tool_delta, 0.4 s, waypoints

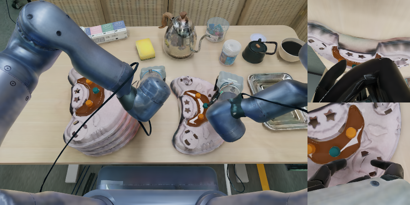R 217 627 416, -25 96 11, 35 -2 94, 42, tips 1 95 119, -10 128 143, -19 80 94, -33 81 77, -49 81 65. L 30 592 398, 54 83 -15, -4 20 98, 38, tips 15 93 117, 36 124 139, 34 77 90, 45 78 69, 61 79 61. Camera 700, -1 86 52, 100 1 0

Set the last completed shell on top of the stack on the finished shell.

R427507507514519469506t500501499i500499500 L507499592501501500506t500500500i500500500r500500500
